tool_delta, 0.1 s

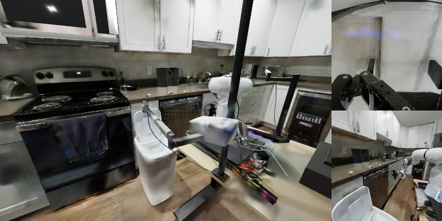R 585 560 1680, -29 -6 96, 2 -100 -5, 76. Camera 323, 0 34 94, 100 0 0

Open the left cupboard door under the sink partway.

R501498500501500501501
